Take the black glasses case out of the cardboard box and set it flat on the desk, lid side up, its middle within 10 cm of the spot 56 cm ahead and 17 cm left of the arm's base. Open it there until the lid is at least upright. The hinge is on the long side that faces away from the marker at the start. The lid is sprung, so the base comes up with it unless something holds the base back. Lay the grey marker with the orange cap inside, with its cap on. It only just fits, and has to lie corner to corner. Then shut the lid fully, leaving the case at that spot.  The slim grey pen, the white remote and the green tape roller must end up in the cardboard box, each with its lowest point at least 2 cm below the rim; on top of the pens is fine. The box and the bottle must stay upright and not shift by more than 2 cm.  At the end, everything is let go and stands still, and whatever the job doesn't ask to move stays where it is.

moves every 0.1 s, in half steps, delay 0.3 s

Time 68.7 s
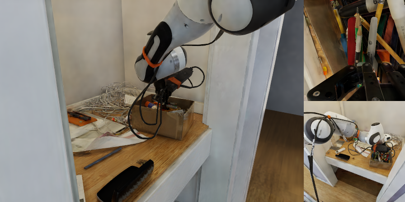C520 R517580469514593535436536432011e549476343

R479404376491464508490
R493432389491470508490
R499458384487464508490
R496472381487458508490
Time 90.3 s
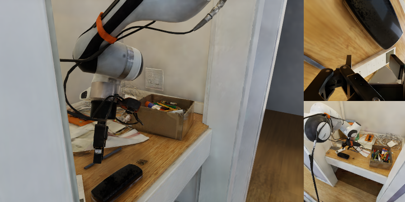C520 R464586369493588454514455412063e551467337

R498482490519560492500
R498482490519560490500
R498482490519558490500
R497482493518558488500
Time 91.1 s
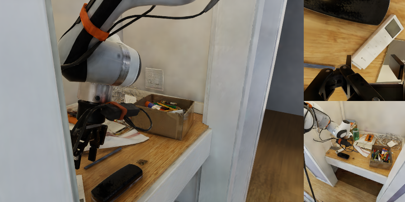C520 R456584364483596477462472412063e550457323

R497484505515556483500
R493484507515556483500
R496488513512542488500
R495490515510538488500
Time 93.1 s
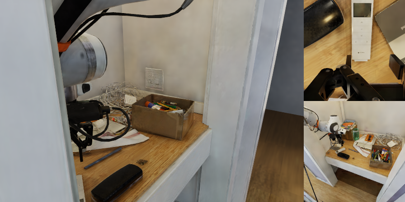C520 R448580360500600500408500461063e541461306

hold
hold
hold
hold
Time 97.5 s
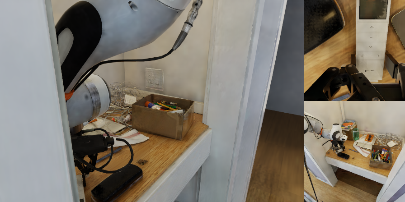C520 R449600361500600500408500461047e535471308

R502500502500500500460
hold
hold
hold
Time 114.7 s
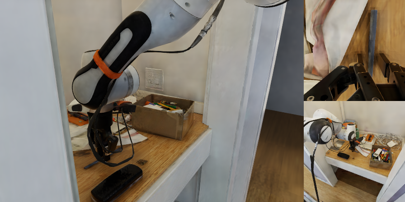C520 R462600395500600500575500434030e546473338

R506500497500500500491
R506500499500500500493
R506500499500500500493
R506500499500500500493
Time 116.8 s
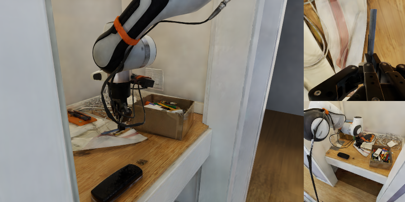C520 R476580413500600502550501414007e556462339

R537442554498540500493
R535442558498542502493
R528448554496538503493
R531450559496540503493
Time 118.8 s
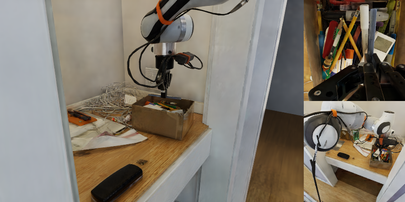C520 R516565456501600500456501410007e567466353

R480538526500510500493
R475534521500506500493
R471520522
R473512521
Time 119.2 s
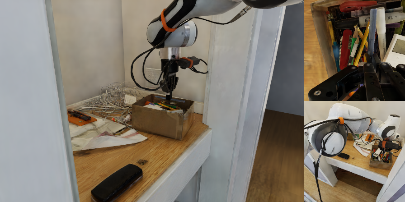C520 R521571462501600499445500417007e568472357

R473506519505502503493
R473506517505502503493
R473506517505502505493
R473508517503502506493
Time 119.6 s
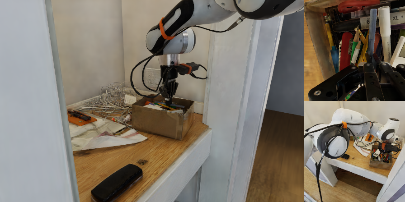C520 R521577463502600498444500417007e567476359

R474510515
R475506517
R473498517
R473498517
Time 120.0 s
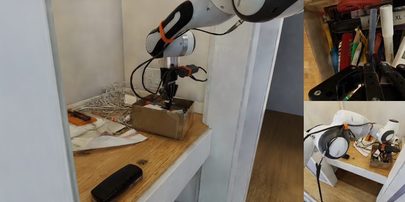C520 R521579463502600498443500418007e566477359

R473498517
R473498517
R473498517505500503515
R476496515505500503515
R482496512504500501515
R489498508502500500506
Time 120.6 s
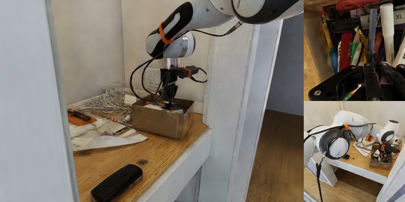C520 R520580463501600498443499418007e566478359

R497498505
hold
R502498498
R503498495
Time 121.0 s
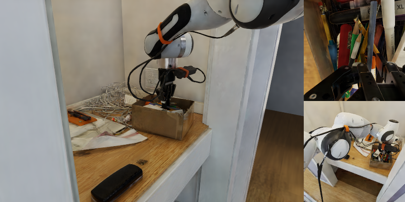C520 R518580465499600500443499418022e566480360

R503496495
R503496495
R503496495
R503496495
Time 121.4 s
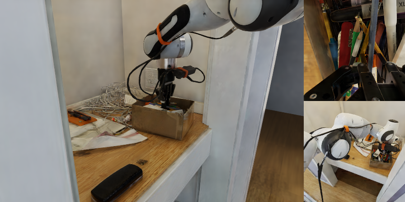C520 R517580466500600500443500418022e565481360

R503498495
R501498496
R502498498
R502498498
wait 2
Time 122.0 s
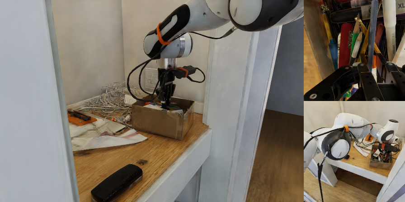C520 R518580465500600500443500418022e565480360

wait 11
R500470498
R500442498
R499406482
R500382465
R497378431502500498540
R500384400502500498540
R501394378501500496540
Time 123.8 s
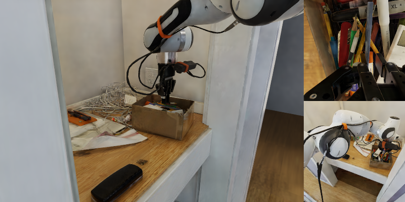C520 R517572465499600499443499418022e566476358

R506402369501498494540
R514436400503498493540
R519466437503498495536
R521494470503498495527
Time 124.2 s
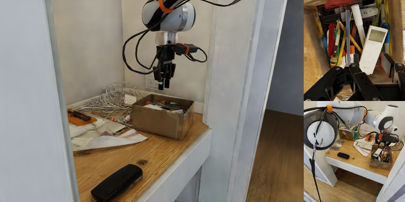C520 R514554454498600499442498419047e568462350

R519508494505500495518
R513512506507498495508
R506508509509498496500
R501502508507498497500
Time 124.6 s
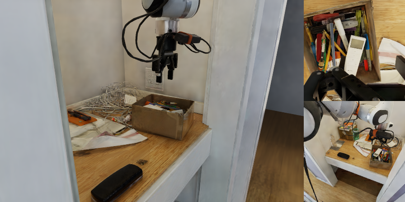C520 R515546443498600497442496419084e570451341

R498498502
R498494500
R500494502
R500496502
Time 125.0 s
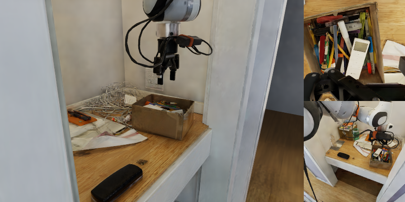C520 R516548443500600499443499418088e571451341

hold
hold
hold
hold
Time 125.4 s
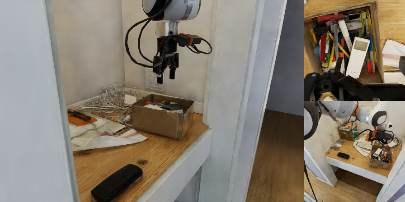C520 R516547444500600500443501418088e571451341

hold
hold
hold
hold
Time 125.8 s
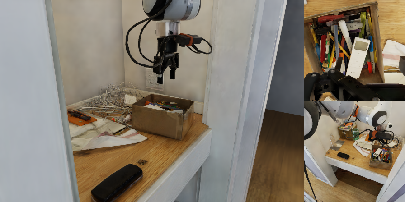C520 R516547444501600500443501418088e571451341

hold
hold
hold
hold
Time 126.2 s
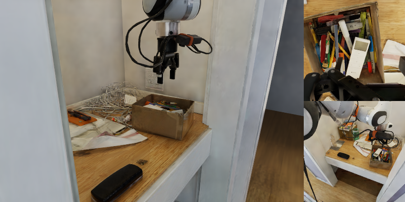C520 R516547444501600500443501418088e571451341

hold
hold
hold
hold
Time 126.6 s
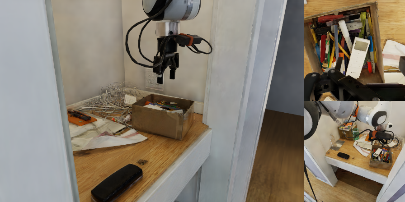C520 R516547444501600500443501418088e571451340

done
